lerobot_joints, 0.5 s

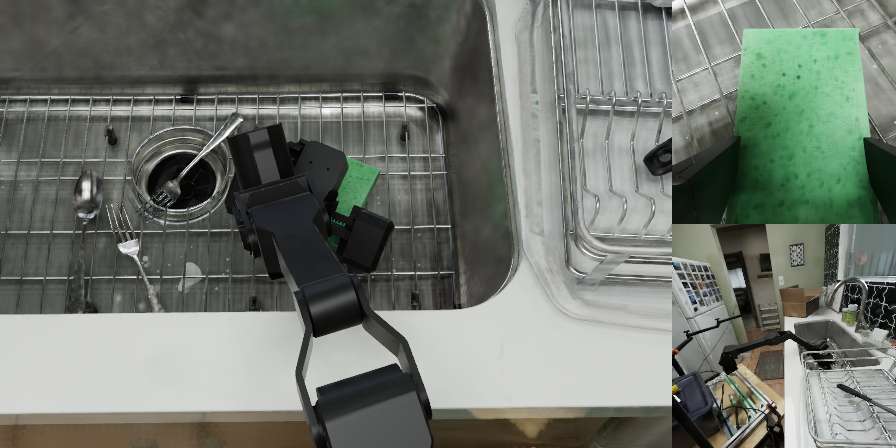R joints -28 176 132 -17 23 37, 507 -347 50, 21 -56 -80, -95 -33 -2, 65. Camera 153 0 995, 31 -33 -89, -72 -69 0
{"j1.pos": -28.2, "j2.pos": 176.0, "j3.pos": 131.8, "j4.pos": -16.8, "j5.pos": 23.1, "j6.pos": 37.1, "grip.pos": 76}

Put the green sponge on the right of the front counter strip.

{"j1.pos": -28.3, "j2.pos": 173.0, "j3.pos": 129.0, "j4.pos": -17.5, "j5.pos": 22.6, "j6.pos": 36.9, "grip.pos": 69}
